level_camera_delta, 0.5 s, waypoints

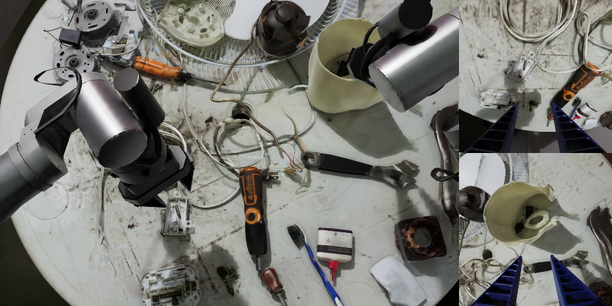R 246 746 368, 8 90 43, 94 8 -35, 43. L -97 847 190, 21 97 -11, 83 -12 54, 49. Camera 979, 0 95 30, 100 0 0

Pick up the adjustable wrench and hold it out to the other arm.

R515554458488559516501 L533490505495436504501
